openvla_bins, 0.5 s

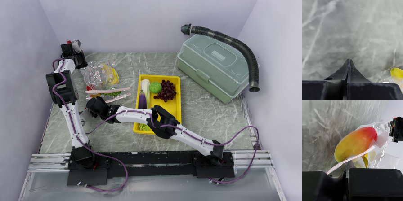R -307 -10 1038, -60 -30 74, -37 -72 -59, 0. L -414 -235 1174, 9 -31 95, 97 -20 -16, 0. Camera 942, 1 -51 -86

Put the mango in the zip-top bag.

128 128 128 128 128 128 0 128 128 128 128 129 129 0
